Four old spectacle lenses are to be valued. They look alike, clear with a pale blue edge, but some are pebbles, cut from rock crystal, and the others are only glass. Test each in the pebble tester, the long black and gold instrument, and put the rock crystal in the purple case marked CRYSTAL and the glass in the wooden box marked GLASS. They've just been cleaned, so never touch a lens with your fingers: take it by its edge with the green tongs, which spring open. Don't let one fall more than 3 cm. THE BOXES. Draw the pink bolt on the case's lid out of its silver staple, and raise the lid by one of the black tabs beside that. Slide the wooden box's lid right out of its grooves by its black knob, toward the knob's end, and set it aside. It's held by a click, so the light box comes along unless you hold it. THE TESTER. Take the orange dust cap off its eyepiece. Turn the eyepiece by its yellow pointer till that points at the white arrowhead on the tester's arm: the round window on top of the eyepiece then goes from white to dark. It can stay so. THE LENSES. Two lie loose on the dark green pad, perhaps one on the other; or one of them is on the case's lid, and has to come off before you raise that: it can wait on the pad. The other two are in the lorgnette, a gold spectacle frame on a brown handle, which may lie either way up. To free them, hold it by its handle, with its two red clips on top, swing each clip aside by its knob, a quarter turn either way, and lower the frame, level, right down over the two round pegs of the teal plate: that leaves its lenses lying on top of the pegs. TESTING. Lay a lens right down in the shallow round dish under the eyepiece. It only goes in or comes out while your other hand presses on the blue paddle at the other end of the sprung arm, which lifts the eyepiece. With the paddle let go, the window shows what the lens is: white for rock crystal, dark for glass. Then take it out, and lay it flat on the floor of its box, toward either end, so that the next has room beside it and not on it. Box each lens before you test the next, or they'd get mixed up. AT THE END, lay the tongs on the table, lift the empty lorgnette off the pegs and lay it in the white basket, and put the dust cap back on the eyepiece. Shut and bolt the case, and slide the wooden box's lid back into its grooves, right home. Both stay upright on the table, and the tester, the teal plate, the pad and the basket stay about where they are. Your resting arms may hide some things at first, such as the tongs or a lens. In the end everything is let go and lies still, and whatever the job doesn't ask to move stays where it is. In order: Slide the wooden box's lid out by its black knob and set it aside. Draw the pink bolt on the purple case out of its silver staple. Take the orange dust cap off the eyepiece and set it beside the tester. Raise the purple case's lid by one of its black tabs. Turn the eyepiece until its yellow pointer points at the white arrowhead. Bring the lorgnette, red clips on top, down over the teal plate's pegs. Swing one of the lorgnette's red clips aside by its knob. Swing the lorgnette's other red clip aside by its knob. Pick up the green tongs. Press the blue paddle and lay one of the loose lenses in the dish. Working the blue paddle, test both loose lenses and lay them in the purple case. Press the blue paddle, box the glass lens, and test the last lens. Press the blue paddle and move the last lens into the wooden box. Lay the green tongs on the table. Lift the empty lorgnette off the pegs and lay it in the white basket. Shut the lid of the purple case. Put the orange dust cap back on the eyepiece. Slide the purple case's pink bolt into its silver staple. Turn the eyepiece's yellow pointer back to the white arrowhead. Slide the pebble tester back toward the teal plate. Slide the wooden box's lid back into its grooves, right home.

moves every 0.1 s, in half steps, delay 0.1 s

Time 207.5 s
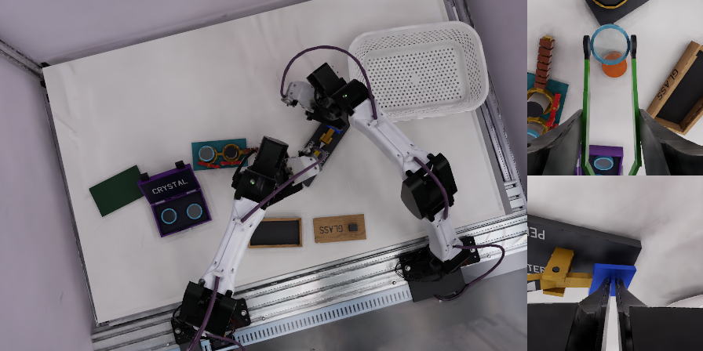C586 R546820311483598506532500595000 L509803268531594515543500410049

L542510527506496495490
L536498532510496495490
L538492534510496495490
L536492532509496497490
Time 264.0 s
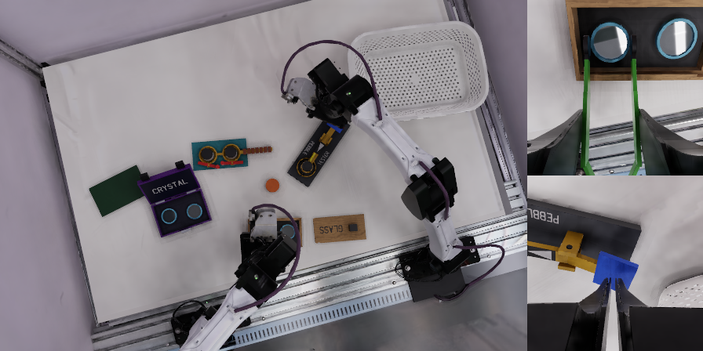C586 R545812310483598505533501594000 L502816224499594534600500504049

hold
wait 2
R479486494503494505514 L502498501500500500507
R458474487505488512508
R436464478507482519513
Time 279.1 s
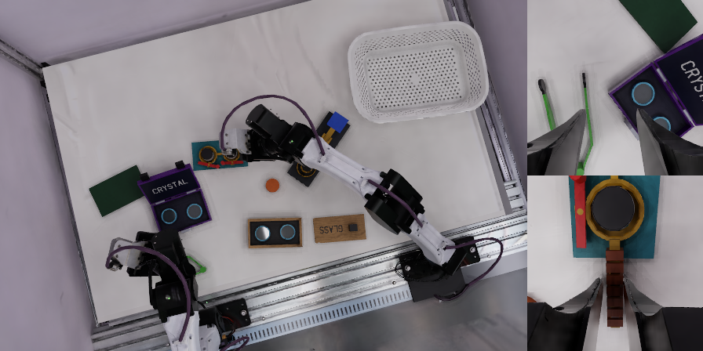C586 R493827291442581494489499599015 L435796231436571529527486595047

R501406498509500513490 L503458566481540482490
R507382504511500518490 L499458573479540481483
R515368507511500518490 L498462575482540482489
R518368510511502518490 L503470559484538483493
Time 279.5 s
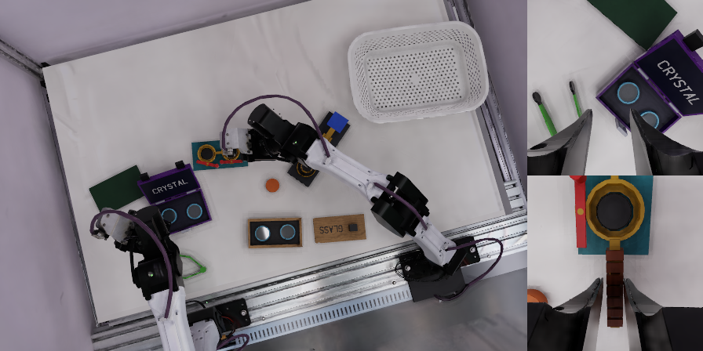C586 R493820291439579496489497599015 L433791241446579529541494591031

R529374515511502518490 L502476555486536483489
R546384520510504516490 L501480557486534483490
R559390524509504513490 L501482559486534483492
R571396528507504511490 L500488561486534483491
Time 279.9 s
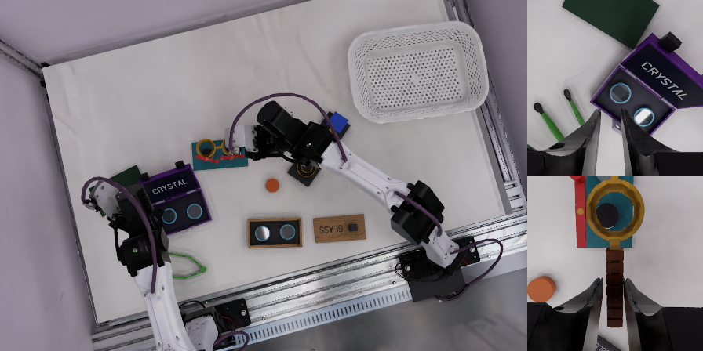C586 R497803293433574502492490599015 L430789250456586528555501583018

R573402529507502511490 L500490561486534483491
R578410524507502511490 L499494558486534483494
R559434512504500507490 L505492539494526486500
R563442513505500506490 L505496539494526486492
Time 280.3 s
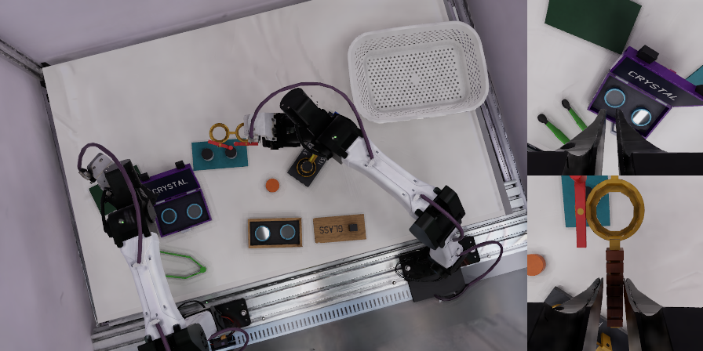C586 R505793299431572508496485599015 L429790258464590525565505576008

R567444514505498506490 L505498539493526483492
R581444521505500506490 L498500554493528483500
R568448517505500506490 L501502544496522486500
R570444517506500506490 L505508537495524484500
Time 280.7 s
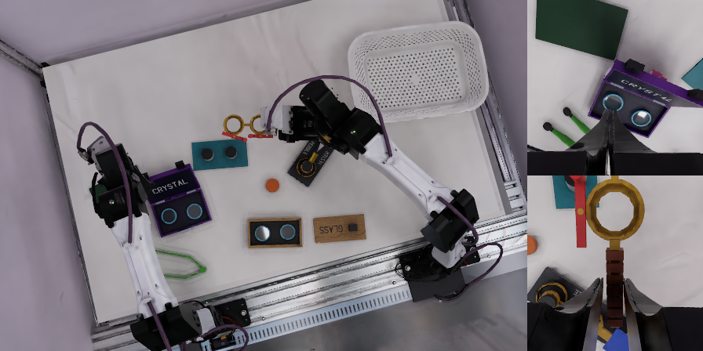C586 R516788304431571512499483599015 L427792265472593523574506567000

R569448513505500506490 L505508537493526483500
R583454517503500503490 L499508552493528481500
R569460513 L502508540496522484500
R573462516503500503490 L508512530496522484500
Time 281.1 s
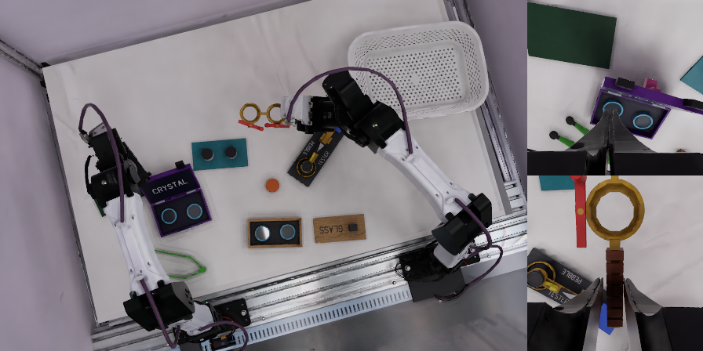C586 R524784308431571515502481598015 L425795270478595520580506559000

R574466512503500503490 L509508524496520484500
R585466516503500503490 L507506533498522485500
R569468508 L505504531500516485500
R570468511503500503490 L509506519500514487500
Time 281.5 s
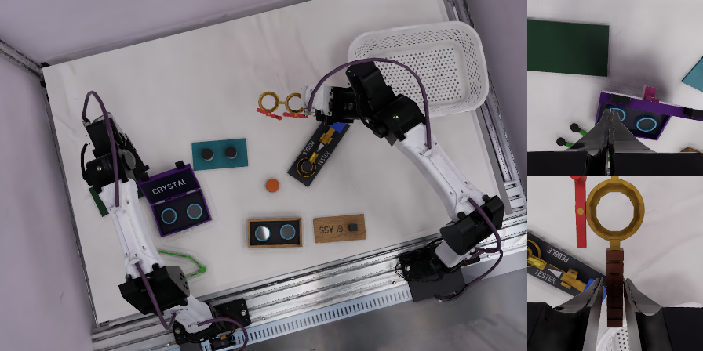C586 R535781313432571519505479598015 L424798273483597517585505552000

R569472508501500502490 L510500516500512487500
R584476513499502502490 L509496519502512488500
R569478508 L507494519504508489500
R570476509501502502490 L509496511504506489500
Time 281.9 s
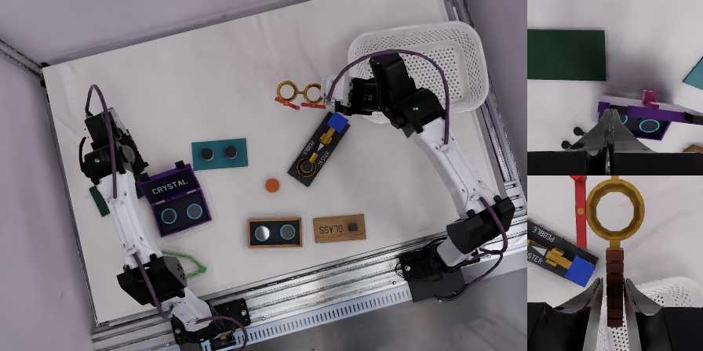C586 R547781319434572522509478597015 L424800276487598516588504547000

R567476508501500502490 L511492505505504491500
R579476514501500502490 L510488507505502491500
R566474510 L512488510507502492500
R565476512501500502490 L512488510507500492500
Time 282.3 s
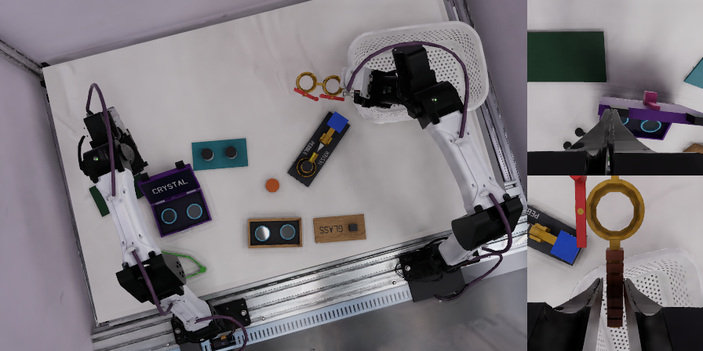C586 R559781323437573524512478597015 L424801275489598515589503546000

R561476512501498502490 L510490509506500494500
R573480520499500502490 L506492506
R558484516 L503494503
R559500518495500503490
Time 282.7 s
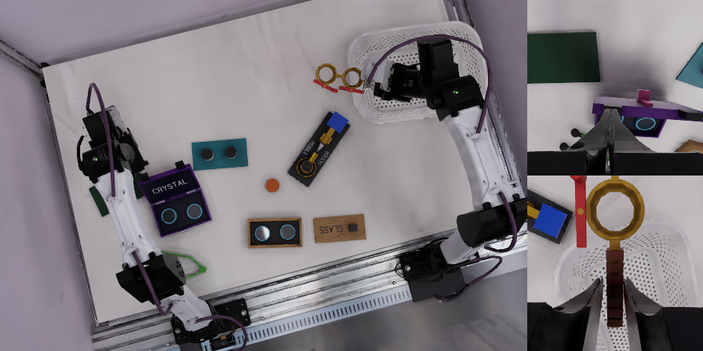C586 R569779327439574528515476596015 L426800276492598517589500545000

R558514516491498501490
R571520522489500501490
R557512518491500501490
R559514514491500503490
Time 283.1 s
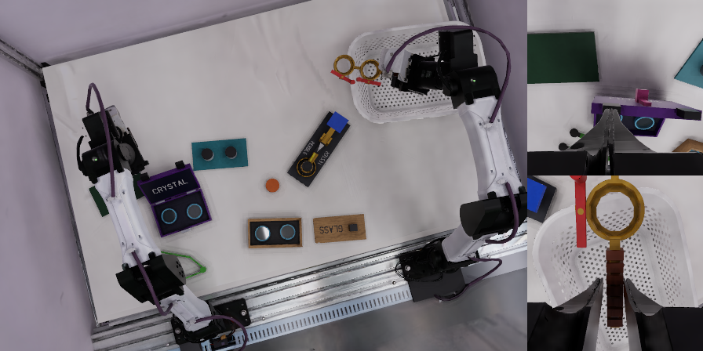C586 R580782332441576528518478596015 L426800276492598517589499545000

R555516513491498503490
R566522518491498503490
R552518514491498503490
R553526510488498505490
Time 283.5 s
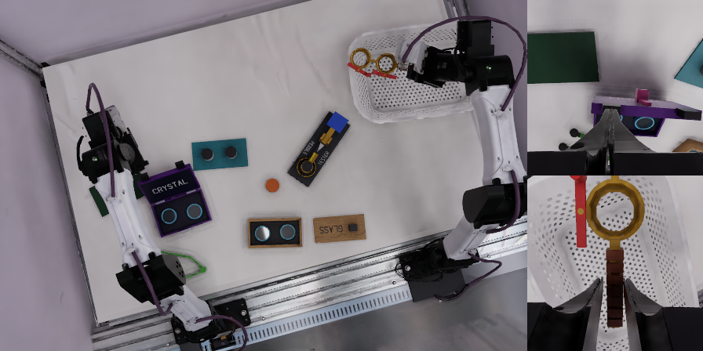C586 R588785336443577527519480596015 L426800276492598517589499545000

R550530509488496507490
R559536514488498507490
R548528508488498507490
R544538505486498506490
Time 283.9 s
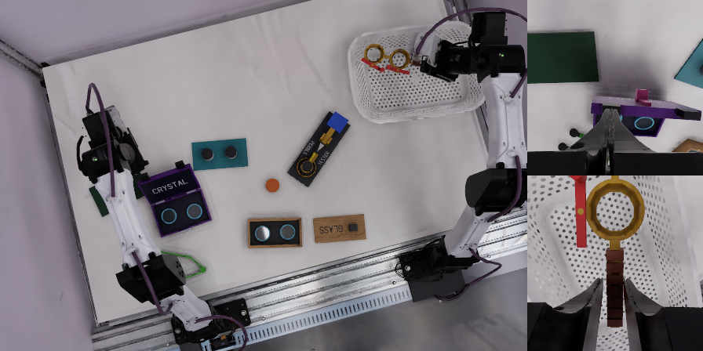C586 R599792341444579525520484597015 L426800276492598517589499545000

R539542503485496508490
R544550507485496508490
R535540500485496508490
R531550495483496507490
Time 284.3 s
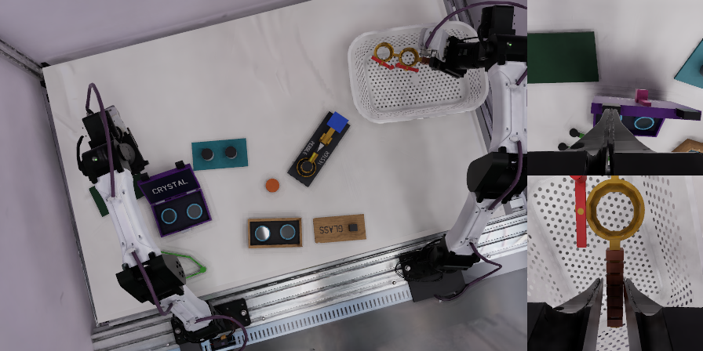C586 R606800344445581520520489597015 L426800276492598517589499546000

R521556492483496509490
R521564494483494509490
R519572493483496509490
R514568490484496510490
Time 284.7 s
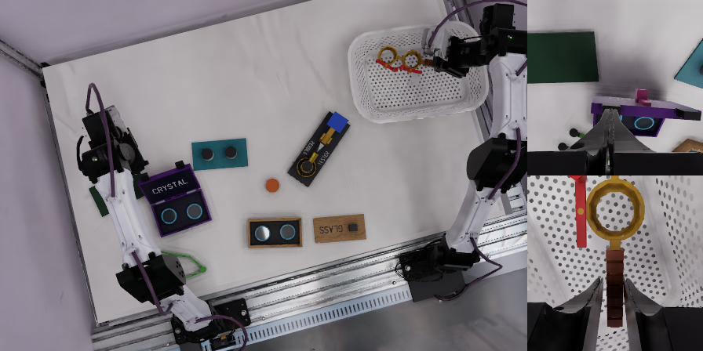C586 R609809345445582515518494598015 L426800276492598517589499546000

R507552485487498509490
R500538487493498508490
R498536487495500509490
R498536487493500508490
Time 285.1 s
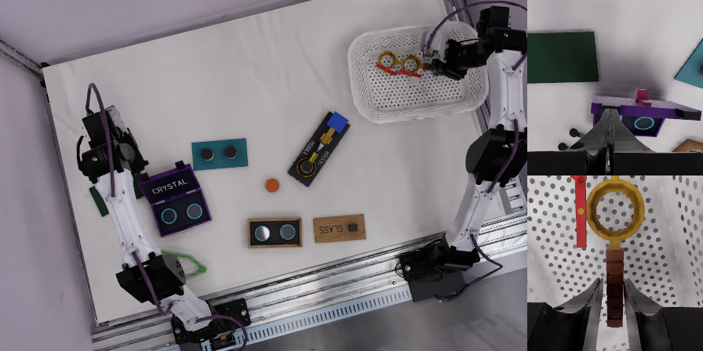C586 R610817345445583511517498599015 L426800276492598517589499546000

R497528489495500509490
R498520493497500510490
R497524489495500509490
R496526484493500508490
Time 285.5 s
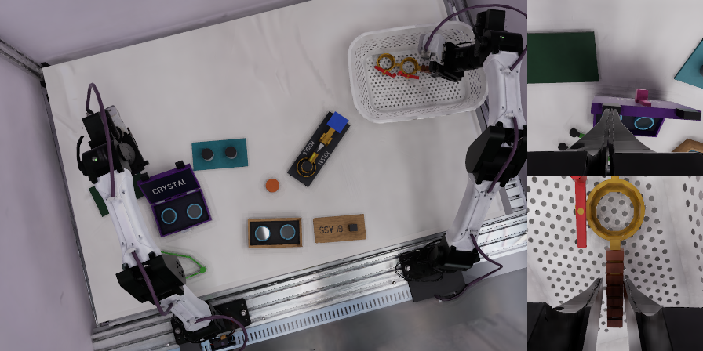C586 R610821346445583511516498599015 L426800276492598517589499546000

R496526484493500508490
R496524484493500508490
R496518484493500508490
R496514484493500508490
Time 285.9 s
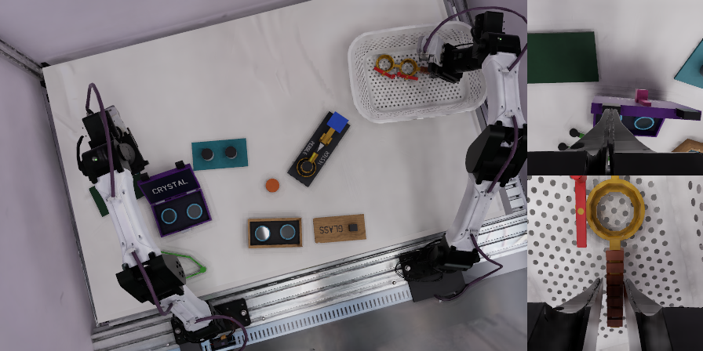C586 R610824346445583512516497599015 L426800276492598517589499546000

R497512482493500510490
R497510482491500510490
R497508482491500508490
R498506487494500506490
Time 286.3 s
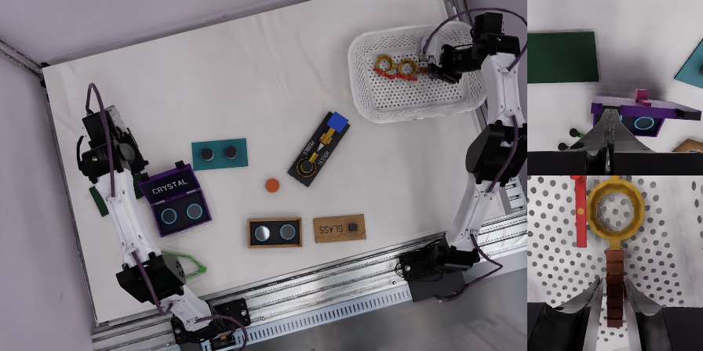C586 R610825345443582511516498599015 L426800276492598518589499546000

R499498491496500505490
R498496493
R498496493
R499498496
